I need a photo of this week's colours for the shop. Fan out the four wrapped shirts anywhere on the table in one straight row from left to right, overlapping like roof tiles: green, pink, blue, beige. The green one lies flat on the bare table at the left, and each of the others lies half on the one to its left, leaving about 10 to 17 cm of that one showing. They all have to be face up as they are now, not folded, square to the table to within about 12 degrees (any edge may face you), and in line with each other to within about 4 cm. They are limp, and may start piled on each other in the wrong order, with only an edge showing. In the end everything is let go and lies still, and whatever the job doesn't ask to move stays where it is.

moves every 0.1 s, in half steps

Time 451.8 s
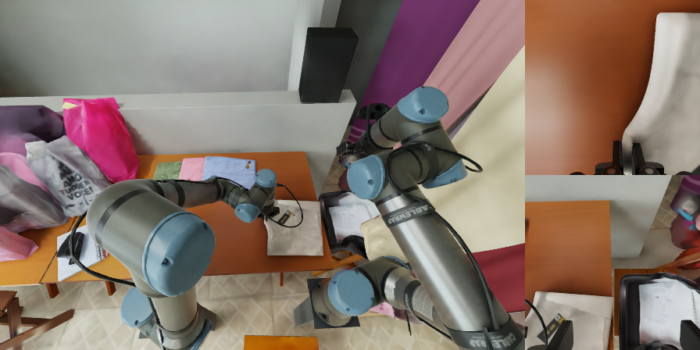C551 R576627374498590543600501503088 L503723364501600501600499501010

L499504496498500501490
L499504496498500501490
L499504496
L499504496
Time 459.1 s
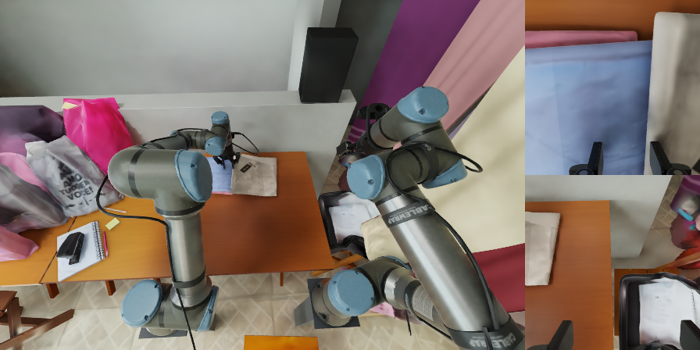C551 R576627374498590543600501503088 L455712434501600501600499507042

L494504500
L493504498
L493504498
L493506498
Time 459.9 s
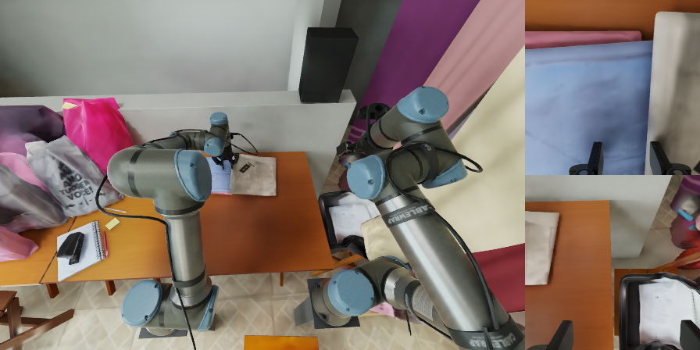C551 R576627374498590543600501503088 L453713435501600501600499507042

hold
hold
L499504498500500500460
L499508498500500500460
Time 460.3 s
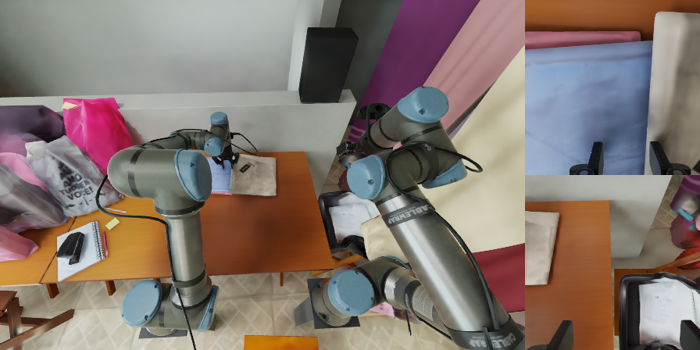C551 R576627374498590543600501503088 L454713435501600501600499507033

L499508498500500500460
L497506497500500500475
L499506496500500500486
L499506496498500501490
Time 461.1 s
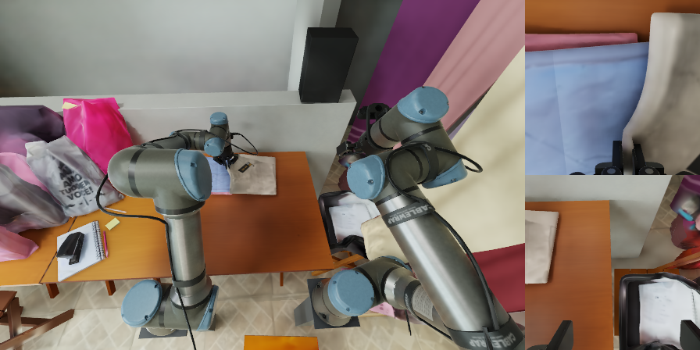C551 R576627374498590543600501503088 L453714435501600501600499507010

L499504496
L493490495
L488474495
L475476495498496501490
L465484499500492503490
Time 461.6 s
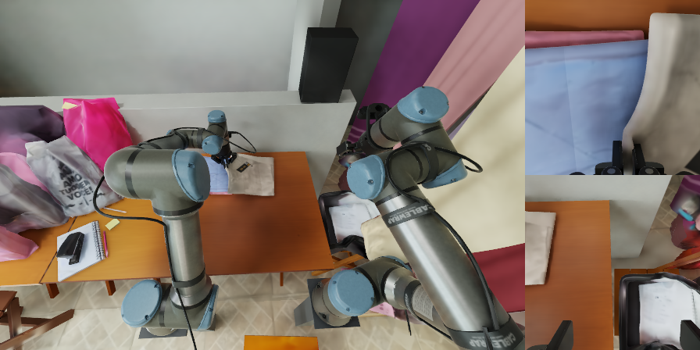C551 R576627374498590543600501503088 L451711434500600500600500508010

L473492500500494503490
L487494498
hold
L498496501
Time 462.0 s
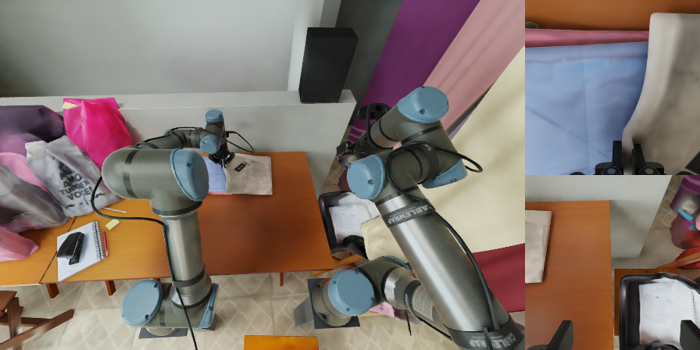C551 R576627374498590543600501503088 L448710434500600500599500510010

L498496501
hold
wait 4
L500500500500500500532
L500498500500500500532
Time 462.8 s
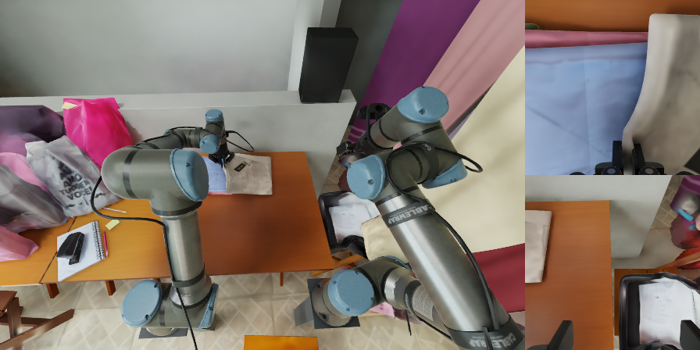C551 R576627374498590543600501503088 L448710434500600500599500510015

L500478500500500500537
L500458500500500500527
L500414500500500500526
L500384500500500500513
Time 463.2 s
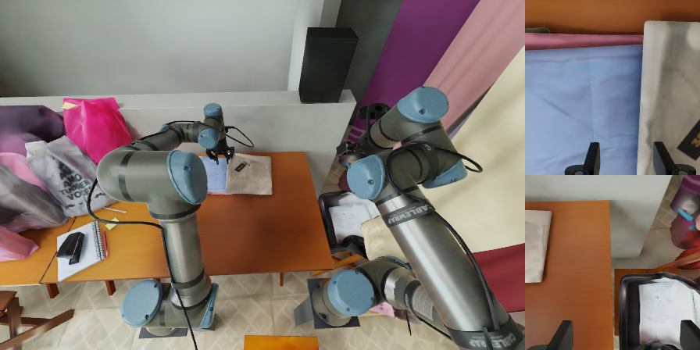C551 R576627374498590543600501503088 L448700434499600500599501510053

L501356502502500499525
L501354502502500499514
L500358500500500500524
L500366500500500500512
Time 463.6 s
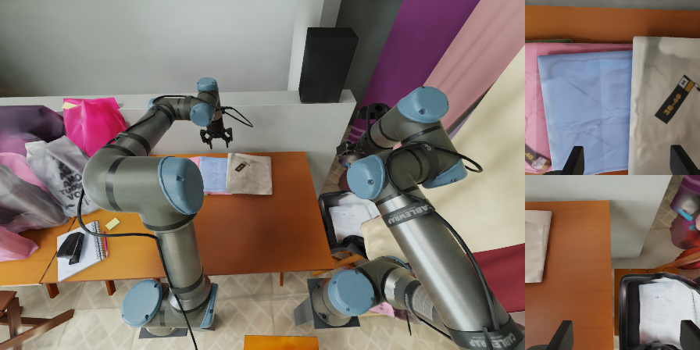C551 R576627374498590543600501503088 L448673434500600500599500510077

L502404499500500500515
L503432500500500500505
L502472499
L502488499
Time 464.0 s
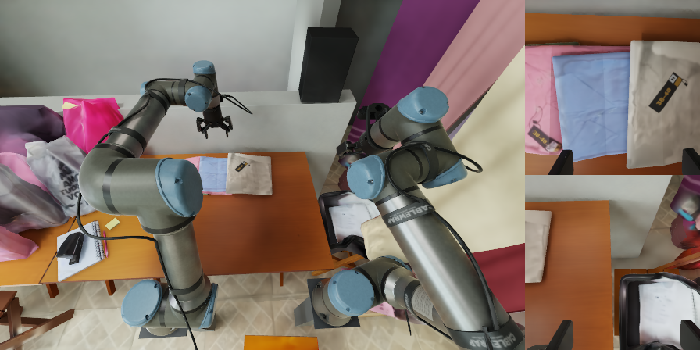C551 R576627374498590543600501503088 L448661434500600500599500510087

L502504499
hold
hold
hold
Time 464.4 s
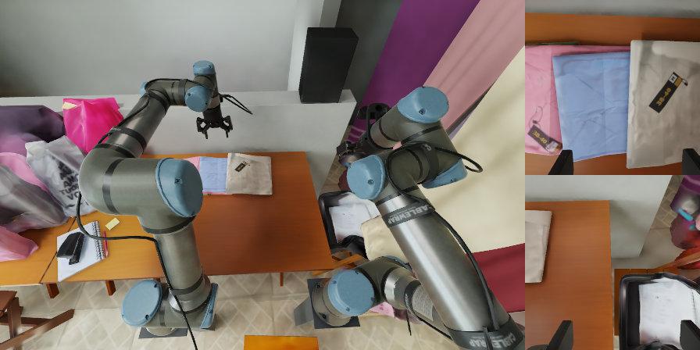C551 R576627374498590543600501503088 L448661434500600500599500510087

hold
hold
hold
hold
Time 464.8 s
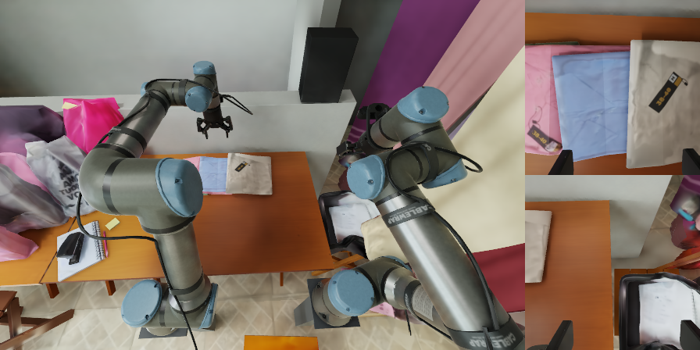C551 R576627374498590543600501503088 L448661434500600500599500510087

hold
hold
hold
hold
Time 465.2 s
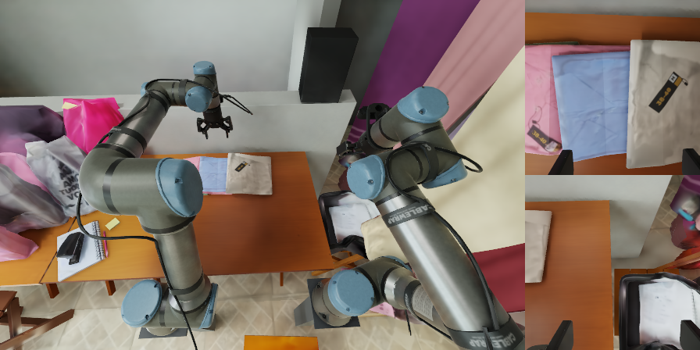C551 R576627374498590543600501503088 L448662434500600500599500510087

done
